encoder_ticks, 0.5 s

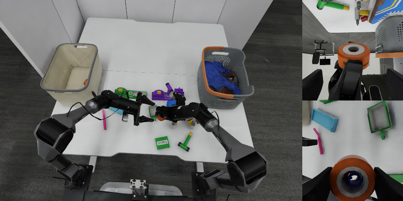R joints 26 82 -55 33 43 10, 276 -82 200, 24 56 -79, 0 -81 -58, 54. L joints -26 98 -62 -80 55 -67, 275 -29 228, 0 -90 -44, 100 -1 2, 80. Camera -98 -29 973, 51 1 -86, 5 -100 2
2343,2984,1421,2425,2536,2163,54,1758,3168,1347,1142,2672,1285,80

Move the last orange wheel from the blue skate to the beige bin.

2341,2981,1422,2431,2536,2157,42,1754,3178,1344,1136,2669,1283,78
